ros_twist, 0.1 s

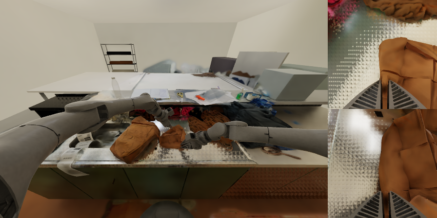R 499 -118 39, 31 48 -82, 94 0 35, 8. L 658 -43 81, 30 -42 -85, -88 -47 -8, 8. Base. Camera 63 24 661, 84 0 -54, -1 -100 0

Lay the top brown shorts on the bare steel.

right_twist: {linear: {x: -0.007, y: -0.020, z: -0.015}, angular: {x: -0.06, y: 0.01, z: -0.05}}
right_gripper: {position: 0.000}
left_twist: {linear: {x: -0.073, y: -0.030, z: 0.085}, angular: {x: -0.05, y: 0.08, z: 0.03}}
left_gripper: {position: 0.000}
cmd_vel: {linear: {x: 0.000, y: 0.000}, angular: {z: 0.00}}
